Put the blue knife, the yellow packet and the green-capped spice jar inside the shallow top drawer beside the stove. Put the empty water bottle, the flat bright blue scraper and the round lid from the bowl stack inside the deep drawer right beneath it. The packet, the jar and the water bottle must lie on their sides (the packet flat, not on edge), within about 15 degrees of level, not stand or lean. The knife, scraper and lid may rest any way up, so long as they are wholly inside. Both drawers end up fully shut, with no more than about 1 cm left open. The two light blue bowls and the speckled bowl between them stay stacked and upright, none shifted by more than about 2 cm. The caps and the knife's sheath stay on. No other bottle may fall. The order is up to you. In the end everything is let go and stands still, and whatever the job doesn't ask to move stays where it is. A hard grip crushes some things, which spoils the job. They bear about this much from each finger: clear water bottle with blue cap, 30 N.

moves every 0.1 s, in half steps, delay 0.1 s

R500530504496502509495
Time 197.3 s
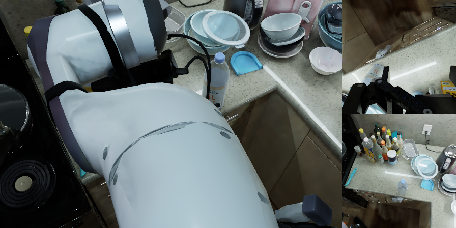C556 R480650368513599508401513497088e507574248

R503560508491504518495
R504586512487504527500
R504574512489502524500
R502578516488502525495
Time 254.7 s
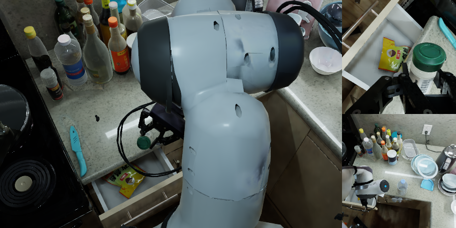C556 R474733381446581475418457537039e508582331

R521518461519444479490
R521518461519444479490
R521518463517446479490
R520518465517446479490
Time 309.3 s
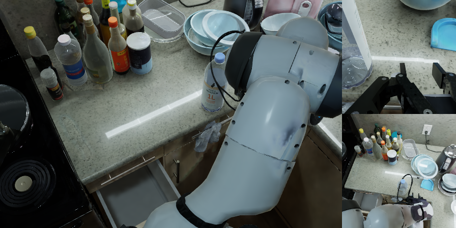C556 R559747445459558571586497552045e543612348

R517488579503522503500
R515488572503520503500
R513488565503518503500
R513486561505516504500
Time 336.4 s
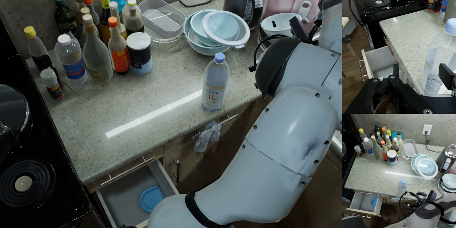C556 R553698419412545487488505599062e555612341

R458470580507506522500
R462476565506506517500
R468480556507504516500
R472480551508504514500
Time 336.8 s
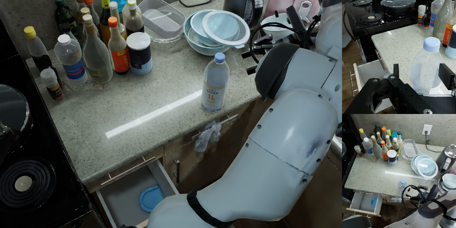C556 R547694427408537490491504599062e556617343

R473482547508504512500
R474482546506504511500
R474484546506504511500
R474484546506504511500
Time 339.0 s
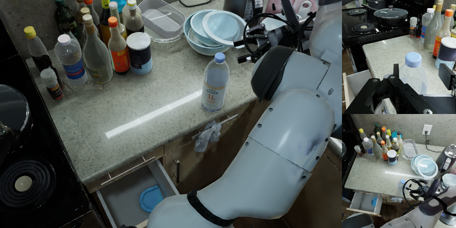C556 R542691435405531493492500600062e556622345

hold
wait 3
R476506495
R461510496
R450512496
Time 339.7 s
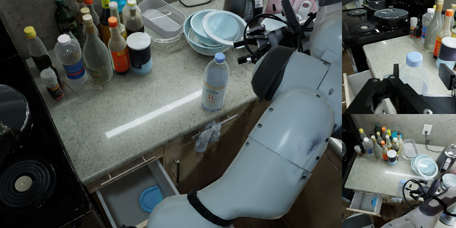C556 R541691434405530492492501600062e556622345

R446510501
R452506503504502495500
R459504501506502496500
R468502500506504496500
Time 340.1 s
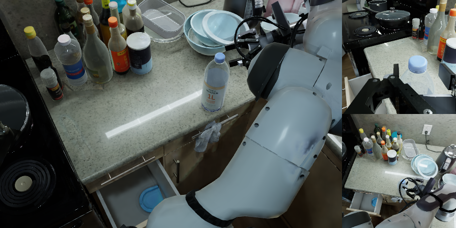C556 R535693434405529491491503600062e554620346

R472502500508504497500
R474502501508504497500
R474502501508502497500
R473504503506502496500
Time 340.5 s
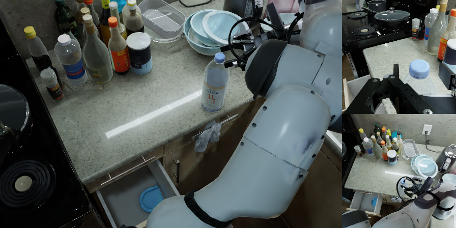C556 R532694433405529492492503600062e552617346

R477502504506502496500
R483500504508502497500
R488500504508502497500
R492498505508502497500
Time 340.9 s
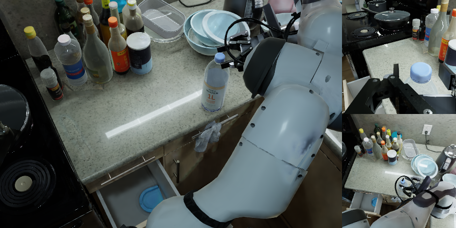C556 R529695433405529491492503600062e551616346

R493498506508502497500
R493498506508502497460
R494498504506502496460
R495498502503500497460
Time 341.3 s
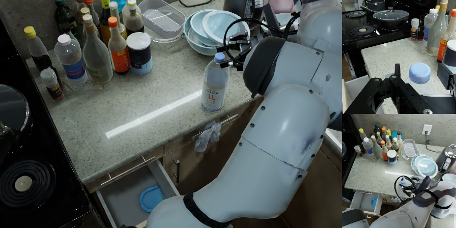C556 R529695434405530493493501600054e551615345

R496500500501500498460
R498500499501500498462
R500504500500500500469
R503502499500500500469
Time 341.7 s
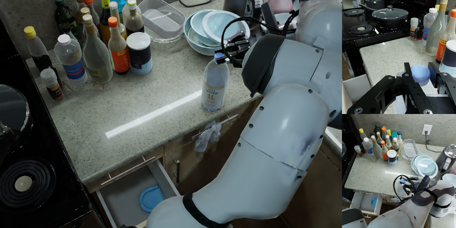C556 R528694434405531493493500600031e550613345

R502502501500500500469
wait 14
R495476485500492500490
R491450469503484499490
R480444441504472500490
R472442416505460498490
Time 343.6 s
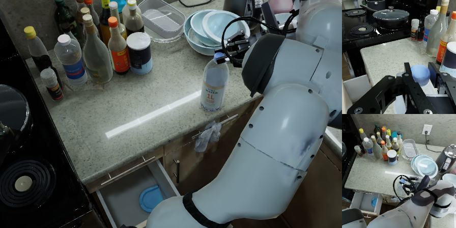C556 R528692433405530492491499600031e550613345

R469454415504460495490
R463462406504458495490
R462466399504456495490
R466468405504458495490
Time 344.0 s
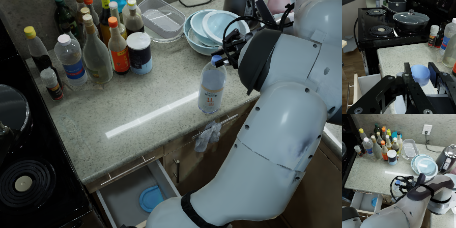C556 R524687423408532476473496596031e547609344

R465468401504458495490
R463468396506454496490
R468472406503460497490
R465478401505456498490
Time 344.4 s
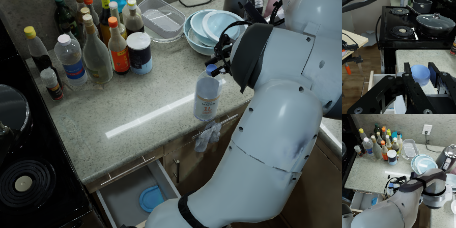C556 R520685411415534460455493589031e543604343

R465482396505454498490
R470484407505460498490
R466490405505458498490
R465496401506454496490
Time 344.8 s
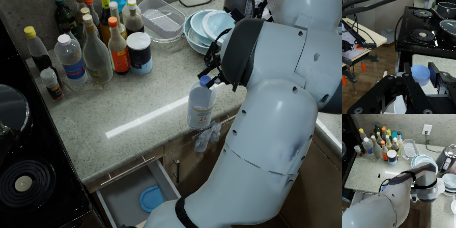C556 R515684400424536445439491579031e539600342

R473498410506460496490
R469508409506458496490
R469516409508456497490
R473518419508462495490
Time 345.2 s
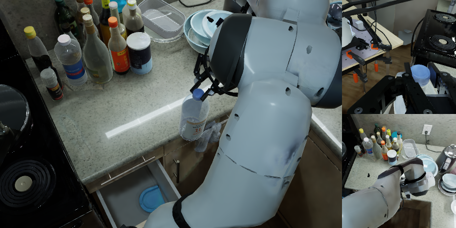C556 R510686389436537433425489565031e534596341

R471528420510460495490
R471536420510458495490
R476536424510460495490
R474544423510458495490
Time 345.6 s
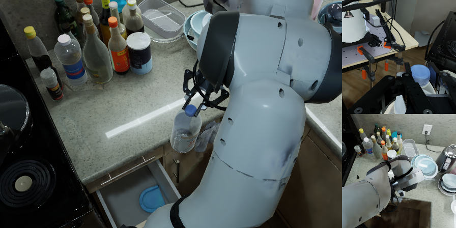C556 R505691379449540424415487550031e530593340

R474550423511458498490
R475550426511458498490
R475554426511458498490
R477554427512458496490
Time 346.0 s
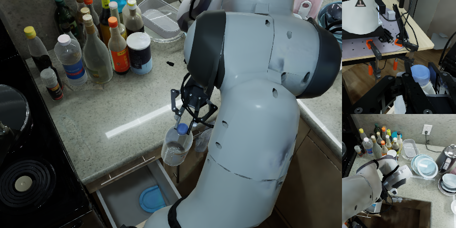C556 R500700370463543417407485533031e525591340

R478552429512458496490
R478552429511456498490
R478554429511456498490
R479552432511456498490
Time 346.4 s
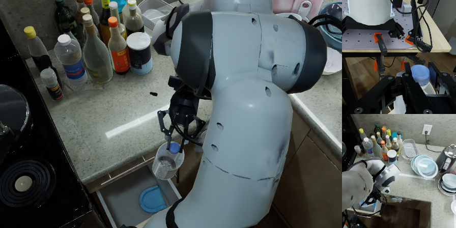C556 R495710361479546414403484515031e520591340

R478554434511456498490
R478554436511456498490
R480550441511458498490
R489536455509468499490
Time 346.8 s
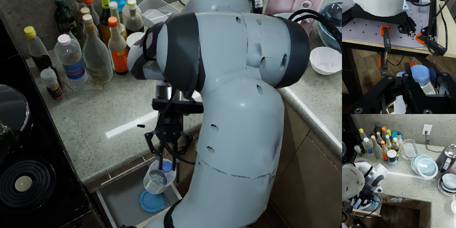C556 R490719353493549413401483498031e516591341

R493530463509472499490
R496526471506476500490
R497526475506476500490
R496522477506478500490
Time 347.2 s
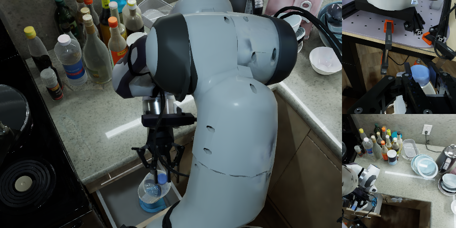C556 R487725346506553415403484484031e511591341

R496520481504480500490
R498518484504482500490
R498516489504484500490
R498516489504486500490
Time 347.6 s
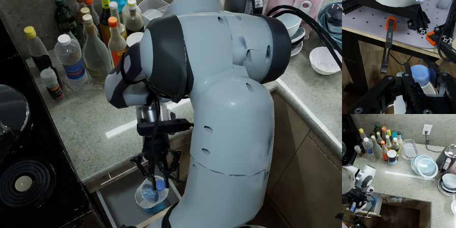C556 R486728343511554417404484477031e509591341

R498514489504486500490
R497512490503486499490
R498508493503488499490
R500504496503490499490
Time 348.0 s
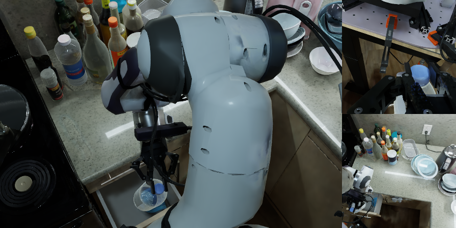C556 R485730341514555417405484473031e508591342

R503502499503492499490
R504502501503492499490
R504500501503492499490
R504500501503492499490
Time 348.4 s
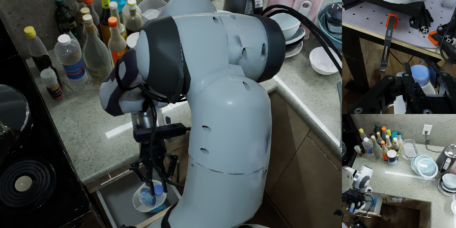C556 R485731340515555418405484472031e508592342

R502500501503494499490
hold
hold
hold
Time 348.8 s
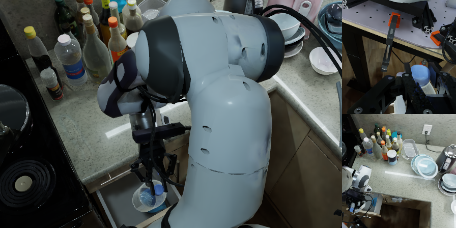C556 R485731341517556419406484469031e508592342

hold
hold
R492528505503512497490
R484556509506522496490
R481566510505526498490
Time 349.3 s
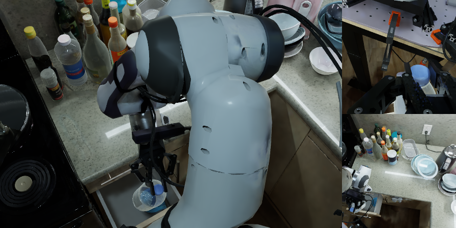C556 R485731341517556419406485469031e508592342

R477580508504532500490
R472590511504538500490
R472582513503536499490
R468584516503536499490
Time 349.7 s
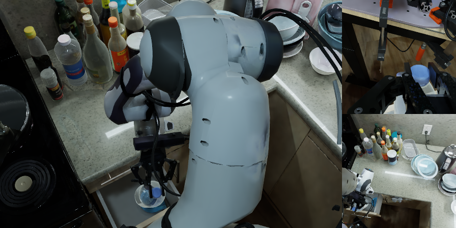C556 R483743342508561421403488481031e509597346

R465590519504538500490
R466580521504534500490
R466586521506534500490
R468590522508534501490
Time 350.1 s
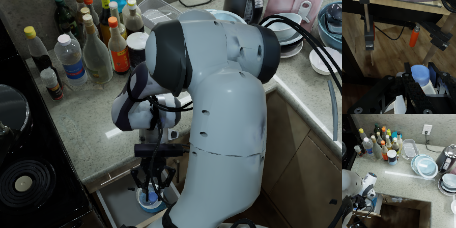C556 R479754344497565424401489495031e511603351

R471582521507530503490
R471588521515528506490
R469594520522526509490
R472580517522522511490
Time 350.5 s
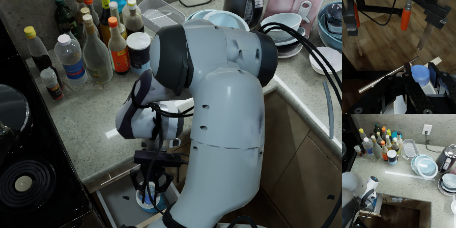C556 R475766347487571431401487506031e512610355

R473580509525520514490
R471584508530518516490
R476566506525514514490
R475572503527514515490
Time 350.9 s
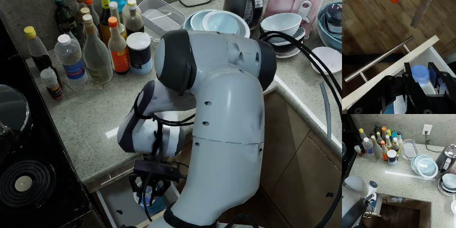C556 R471778349478580444402482513031e514616358

R472578506530514516490
R476566506524512516490
R477576500524508516490
R478584502526506516490
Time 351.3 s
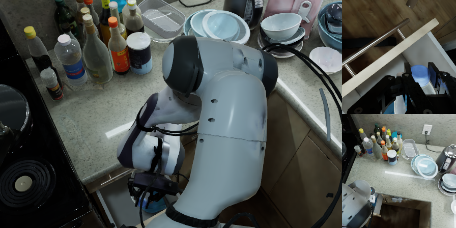C556 R468786351471585457404475514031e517623360

R479580505525504514490
R478590500521496512490
R478600500517488511490
R479594505513486509490
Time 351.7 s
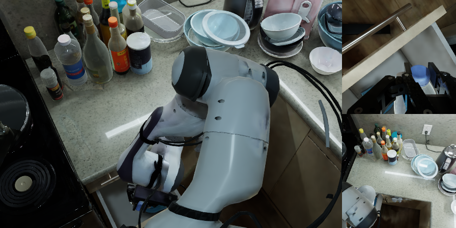C556 R465796351466588468406468512031e521634362

R479602505514480508490
R481608505514476508490
R484604502513476505490
R491602501512476502490
